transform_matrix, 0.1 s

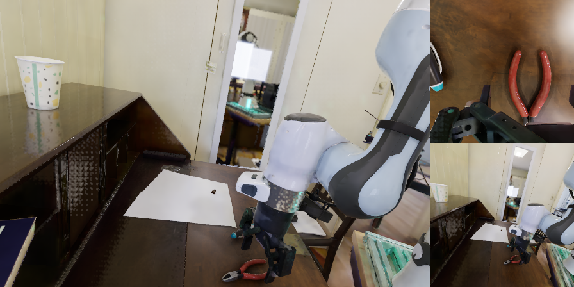R 376 139 14, 5 2 -100, -76 65 -3, 85. Camera 360 595 424, 31 -89 -32, -91 -38 17
matrix: -0.652 -0.757 0.050 0.376 -0.757 0.653 0.016 0.139 -0.045 -0.027 -0.999 0.014; gripper: 0.085

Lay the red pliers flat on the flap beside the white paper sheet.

matrix: -0.660 -0.751 0.039 0.372 -0.751 0.660 0.012 0.136 -0.035 -0.021 -0.999 0.076; gripper: 0.084
